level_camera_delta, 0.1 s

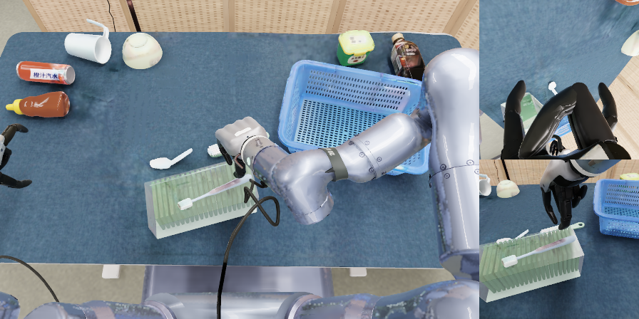R -15 654 324, -35 87 -34, -46 16 87, 23, tips -28 98 109, -49 117 133, -46 76 90, -56 72 72, -63 75 50. L -448 637 339, 52 75 41, -7 -45 89, 96, tips 30 74 132, 43 155 136, 39 78 82, 46 78 64, 56 80 46. Camera 795, 0 88 47, 100 0 0

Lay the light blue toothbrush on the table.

R505501495500500500507i500499500
